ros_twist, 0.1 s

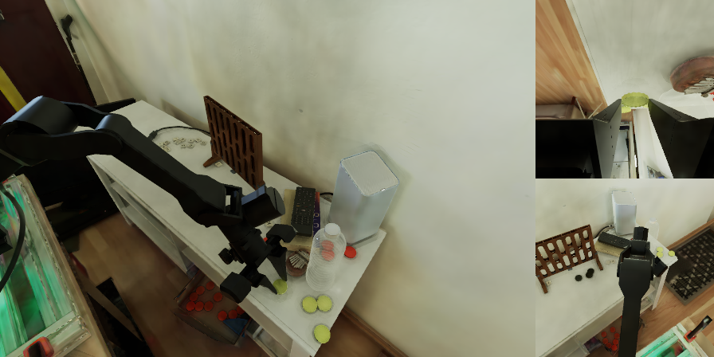R 378 -411 45, 11 -61 -78, 99 11 5, 29. Camera 188 -573 586, 51 52 -69, 71 -71 0

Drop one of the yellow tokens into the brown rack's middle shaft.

twist: {linear: {x: 0.024, y: 0.161, z: 0.149}, angular: {x: 0.14, y: -0.65, z: -0.32}}
gripper: {position: 0.025}
